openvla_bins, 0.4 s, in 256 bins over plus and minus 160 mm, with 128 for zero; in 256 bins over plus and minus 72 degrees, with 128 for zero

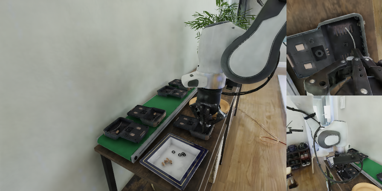R 225 119 567, 7 91 41, 63 28 -73, 1. Camera 390, -7 -91 -42

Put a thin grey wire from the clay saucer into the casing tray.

128 128 128 128 128 128 0
